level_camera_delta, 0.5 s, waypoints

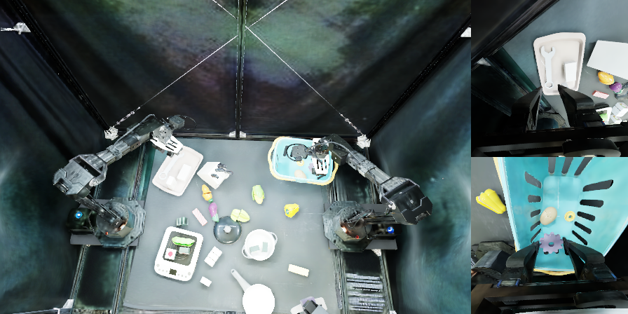R 339 1133 459, -5 100 -3, 6 4 100, 53. L -272 1128 516, -1 100 -1, 87 0 -50, 32. Camera 1248, 1 91 41, 100 -1 0

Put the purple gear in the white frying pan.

R440450380502476500459 L502493501501500499500
